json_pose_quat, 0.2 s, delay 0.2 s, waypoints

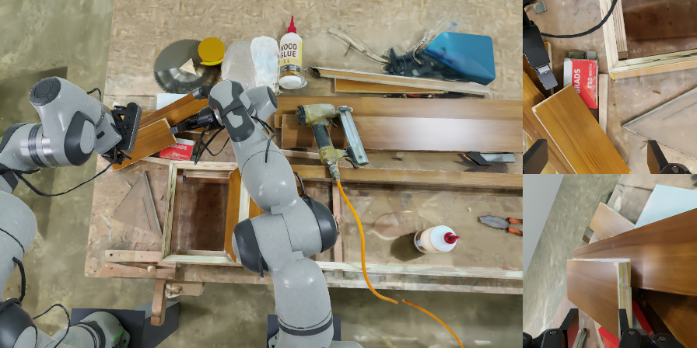R 646 100 87, -12 86 -50, 45 -40 -80, 39. L 552 189 236, -3 -20 -98, -99 14 0, 88. Camera 244 -185 1323, 21 1 -98, 3 -100 0
{"right": {"position": [0.646, 0.100, 0.087], "rotation": [0.496, -0.834, -0.232, -0.068], "gripper": 0.039}, "left": {"position": [0.552, 0.189, 0.236], "rotation": [0.078, 0.652, -0.752, 0.067], "gripper": 0.088}}

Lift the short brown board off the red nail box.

{"right": {"position": [0.646, 0.110, 0.063], "rotation": [0.495, -0.835, -0.233, -0.066], "gripper": 0.040}, "left": {"position": [0.553, 0.189, 0.236], "rotation": [0.079, 0.651, -0.752, 0.068]}}
